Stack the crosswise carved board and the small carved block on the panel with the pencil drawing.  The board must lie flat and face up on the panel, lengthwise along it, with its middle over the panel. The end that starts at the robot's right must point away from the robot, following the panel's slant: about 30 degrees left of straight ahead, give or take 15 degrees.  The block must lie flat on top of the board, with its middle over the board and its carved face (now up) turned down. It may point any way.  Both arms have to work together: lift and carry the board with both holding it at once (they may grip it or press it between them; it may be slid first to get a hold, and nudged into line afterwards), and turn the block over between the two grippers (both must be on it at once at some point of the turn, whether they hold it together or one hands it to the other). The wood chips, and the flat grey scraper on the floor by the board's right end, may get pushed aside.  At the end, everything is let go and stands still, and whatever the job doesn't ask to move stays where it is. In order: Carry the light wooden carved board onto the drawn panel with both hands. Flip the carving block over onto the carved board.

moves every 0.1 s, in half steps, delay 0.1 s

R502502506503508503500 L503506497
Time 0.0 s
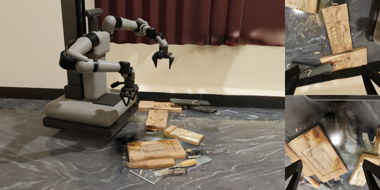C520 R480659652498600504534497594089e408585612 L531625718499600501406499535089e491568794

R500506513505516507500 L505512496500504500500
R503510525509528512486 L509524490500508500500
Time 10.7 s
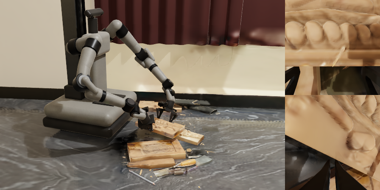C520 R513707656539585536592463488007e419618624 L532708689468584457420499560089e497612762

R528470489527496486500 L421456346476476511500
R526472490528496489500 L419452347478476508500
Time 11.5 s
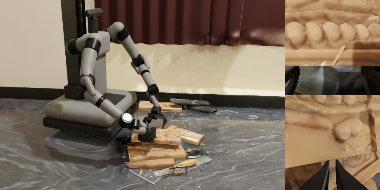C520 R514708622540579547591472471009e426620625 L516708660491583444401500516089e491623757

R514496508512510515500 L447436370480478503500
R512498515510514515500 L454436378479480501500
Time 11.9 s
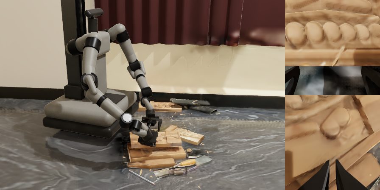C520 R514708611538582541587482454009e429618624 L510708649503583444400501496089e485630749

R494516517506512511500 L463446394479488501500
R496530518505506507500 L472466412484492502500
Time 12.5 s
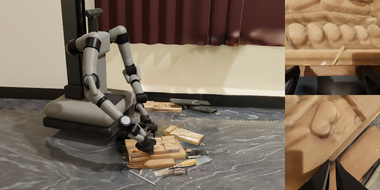C520 R511714603538586534581486443008e431620626 L504714641508582443401500486089e479635741

R500518545508492504500 L494470462489502500500
R496516542508494504500 L492468460489502500500
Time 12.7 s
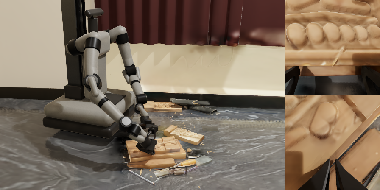C520 R512715604539586534581486443008e433620627 L505715642508582443401500485089e479635741

R496516542508494504500 L492468460489502500500
R494518541506492504500 L492468460489504500500
R494518541506492504500 L492468460489504500500
R494518541506494504500 L492466460489502500500
R494518541508494504500 L492468460489502500500
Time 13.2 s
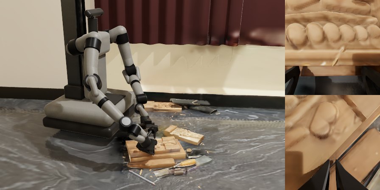C520 R512715604539586534581486443008e433620627 L505715642508582443401500485089e479635741

R493512528506494504500 L492474473492502501500
R494508513503496503500 L493480486496502501500
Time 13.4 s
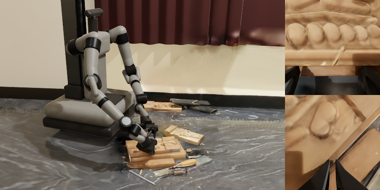C520 R512715604539586534581486443008e433620627 L505715642509582443401500485089e479635741

R497500499501498502500 L492488501498502501500
R498492484499500503500 L493498515503500501500
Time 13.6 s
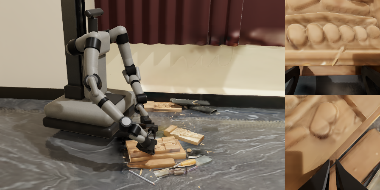C520 R512715604539586534581486443008e433621628 L505714642508582443401500485089e479635741

R497468482 L494486530
R498444484 L492472535
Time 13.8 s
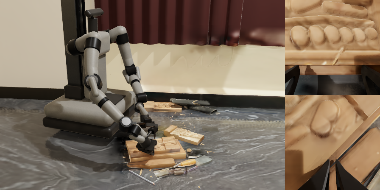C520 R512715604538586535582487444009e433620627 L504712642509581442401500485089e479635743

R502420493501508502500 L520454554503500501464
R509404501501518504500 L547444570501500502464
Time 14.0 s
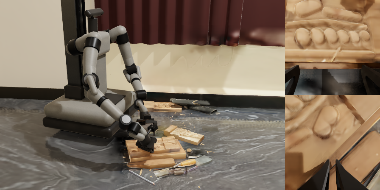C520 R512710605537586536581489443009e429617624 L504707645508581442401499485082e481634748

R515416535504530505496 L581450585497498499460
R521434561509538507500 L600462595497496499460
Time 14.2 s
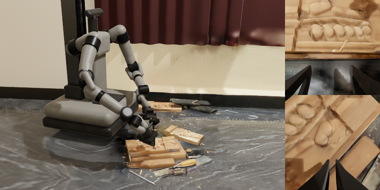C520 R514701608539585535577491436007e424611620 L510701651509580441401499485049e484632755

R527458595515544507494 L596488597498496501464
R531474610516550509500 L583502591496498501483
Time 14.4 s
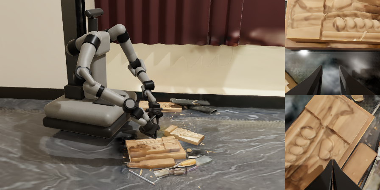C520 R518695616543584532566495425000e421608618 L521698660511579440402500483015e487628763

R531488623519552510500 L575514585496498501494
R535496634521550509500 L570520585499498503500
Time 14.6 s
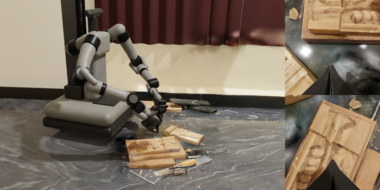C520 R520693626546584528550501414000e422609619 L529697668511577438402500482000e488625768

R541500645522550509500 L571526587499498503500
R544500641522550507500 L571524582496498501500e496496529
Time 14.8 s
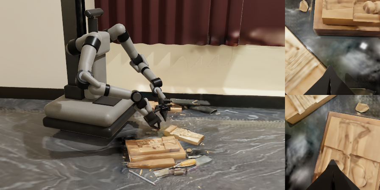C520 R524693639548584524533508406000e424616623 L536699676511577437402499481000e489623772

R543508638521546505500 L566530580498496501500e495502521
R538518635522542507500 L556536575499496503500
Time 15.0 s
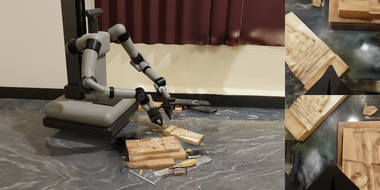C520 R528694651551584520515514402000e427626630 L545699683514575435402500480000e489623775

R533534605519534506500 L536542563
R529550577515528505500e522572609 L536540555500500504500
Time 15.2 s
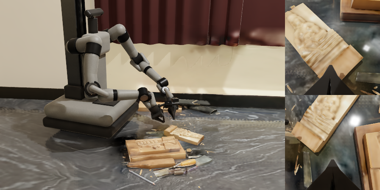C520 R532696664552583519501521402000e430635640 L551703690514575435402500479000e489623776

R520558537508518504500e513552587 L522534537
R511558528508508504500 L508532521
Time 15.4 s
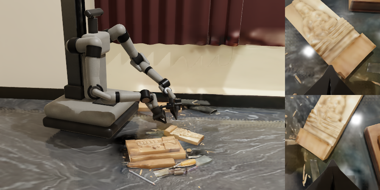C520 R535701669553583516491524403000e433640649 L555706697515575436402500478000e489623775

R506548517507502502500 L495526504
R512530508 L497520503
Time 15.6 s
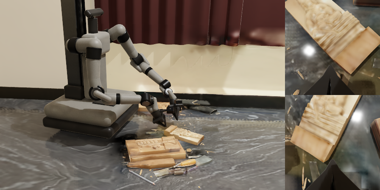C520 R535708671552584516488526404000e434643654 L556709698514575435402500478000e489624774

R511508507e505510524 L498512505
R508496505e499510520 L494506502
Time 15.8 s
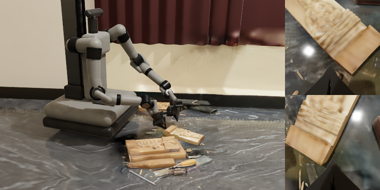C520 R536711671552584516488525404000e434643655 L557710699514575435402499478000e489624774

R505492507 L493504498
R500496506 L494506500
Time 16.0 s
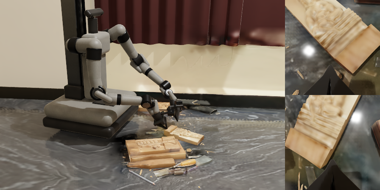C520 R537711671553584515488525404000e435644657 L557710699514575435402499478000e489624773

R500496504 L494506500
R500496500 L493504498
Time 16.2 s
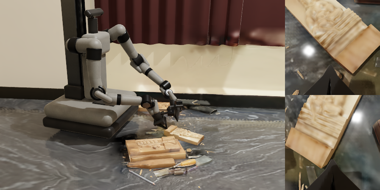C520 R537711671553584516488526404000e435644657 L557710699514575435402499478000e489624773

L496504500
L496504501
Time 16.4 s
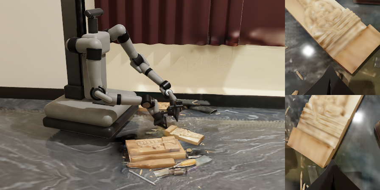C520 R537710672553583517489526404000e435644657 L556710698513575435402499479000e489624773

L496504501
hold
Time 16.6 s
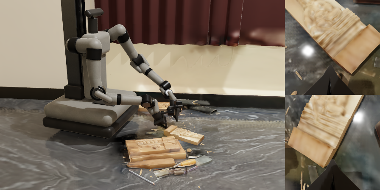C520 R537710672553583517489526404000e435644657 L556711698513575435402499479000e489624773

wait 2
R499518498 L500518500
R499538498 L500536500
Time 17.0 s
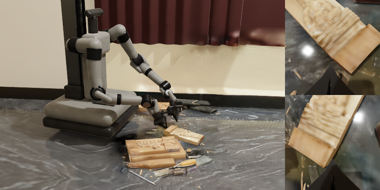C520 R537710672553583517489527404000e435644657 L556711699513575435402498479000e489625773

R499554498 L499548498
R503552503e512506527 L496550491
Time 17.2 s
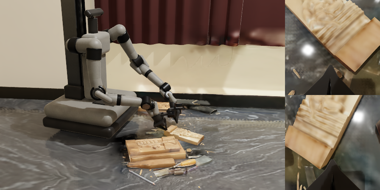C520 R536715671552584517489527404000e435644658 L556716700513575436402499479000e488626770

R510538509e514506533 L494540485
R514524516 L492526479
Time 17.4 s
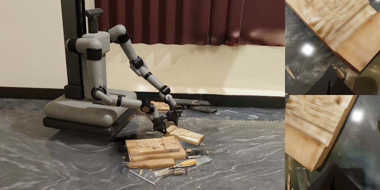C520 R536720671552584517489526404000e436644660 L556721700513576436402498478000e488628766

R513514523 L490510474496500500500
R515502522 L490498474
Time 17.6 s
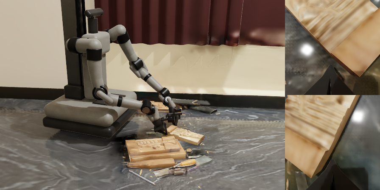C520 R537722673552584517489527404000e438645662 L555724698512575435402498479000e488629763

R520490525503500497500 L488496474496502500500
R519488523504500494500 L489494470494504500500
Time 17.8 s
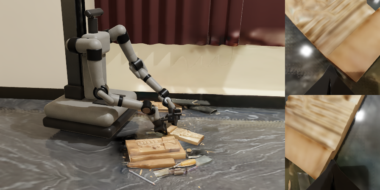C520 R538723674552584518489527404000e438645663 L554724696513575435402498479000e488630762

R521484526506500493500e504504522 L482494464493504503500
R526480535508498493500e505506524 L478490453491506504500
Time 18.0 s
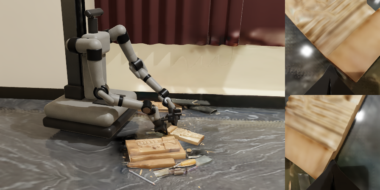C520 R538723674552584517488527404000e439645664 L554724696513574434402498478000e488630762

R524466542510496492500 L472482455491508504500
R521458550512496491500 L469474456490508502500
